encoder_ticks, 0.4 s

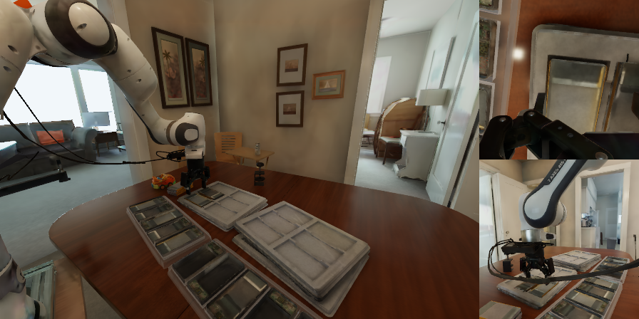R joints 27 33 -5 -110 5 138 97, 563 236 50, -7 -1 -100, 97 22 -7, 88. Camera 181 -494 438, 64 72 -29, 74 -67 -2
2359,2419,1990,798,2103,3620,3154,88

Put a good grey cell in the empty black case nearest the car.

2351,2405,1976,735,2120,3679,3165,88
